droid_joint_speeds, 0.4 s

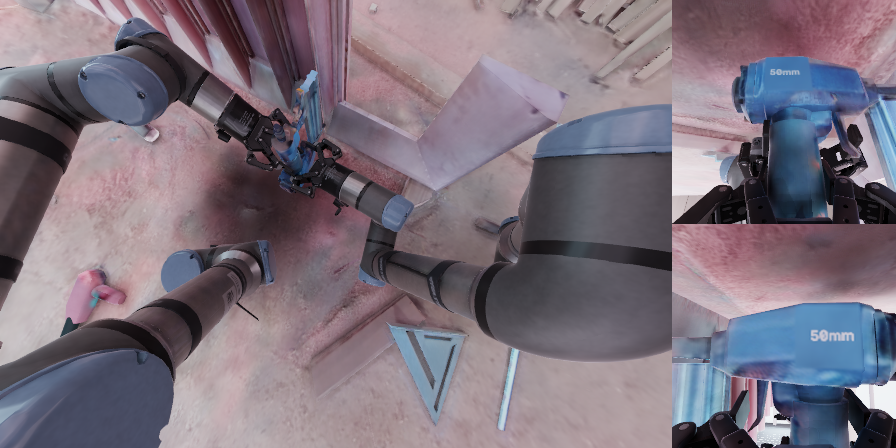R joints -10 -122 -128 54 71 184, 320 177 193, 47 85 -24, -88 48 -1, 87. L joints -77 -76 -121 -108 51 -42, 297 171 232, -30 -71 -64, 92 -39 0, 50. Camera 94 40 740, 11 3 -99, 9 -100 -2

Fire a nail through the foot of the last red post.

[0.05, -0.01, 0.02, -0.03, -0.16, 0.02, 0.00, -0.01, 0.00, 0.00, 0.00, 0.00, -0.01, 0.88]
